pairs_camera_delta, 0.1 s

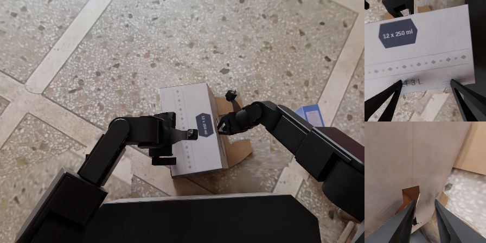R 136 30 909, -61 37 70, 72 -10 69, 39. L -30 60 786, 33 21 92, 1 97 -23, 99. Camera 950, 4 -24 -97

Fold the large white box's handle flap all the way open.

R: position x=+15 y=-5 z=-4 rotation rx=+2.5 ry=+8.0 rz=-1.2 grip=+1 | L: position x=-8 y=+5 z=+5 rotation rx=-0.8 ry=-1.1 rz=-0.2 grip=+1
